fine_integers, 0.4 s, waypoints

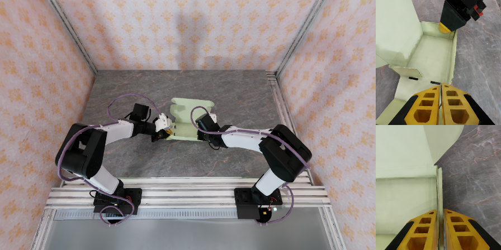R 304 -81 36, 54 16 -83, -2 -98 -20, 6. L 286 87 67, 12 -79 -60, -99 -17 2, 0. Camera -111 2 851, 49 0 -87, 0 -100 0
30375,-8063,3612,-28327,1091,-8212,593,28624,8736,6703,18249,-15288,8962,0

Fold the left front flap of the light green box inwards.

30292,-8238,3445,-28479,777,-8189,0,28784,11955,8574,17857,-15450,9598,12
